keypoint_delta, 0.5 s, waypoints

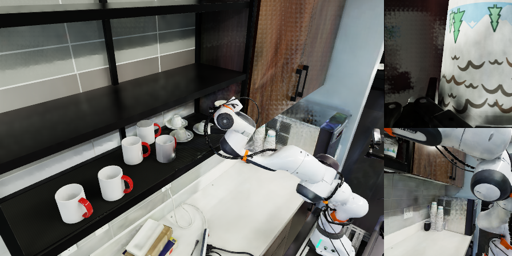R 162 545 1214, 10 27 96, -100 0 10, 81. Camera 1307, 0 48 88, 100 0 0

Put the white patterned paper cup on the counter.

R570491370490507501499508495
